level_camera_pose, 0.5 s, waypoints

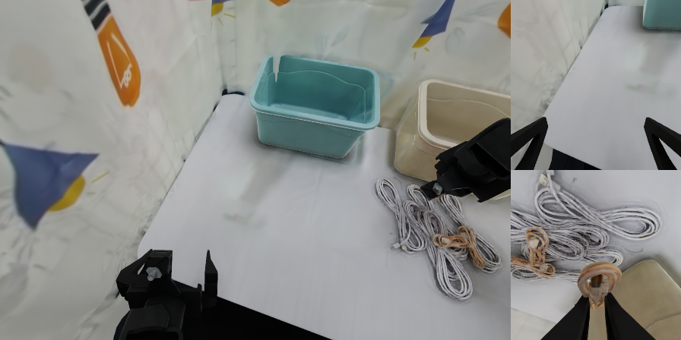R 403 434 209, 15 99 7, -40 0 92, 14. L -139 437 71, -7 53 85, 99 12 1, 99. Base. Camera 557, 0 86 50, 100 0 0
R601608302515599507460500592014 L465609268493553585599512501099 B500500500

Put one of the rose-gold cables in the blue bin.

R599585309518598510468496595000 B500500499
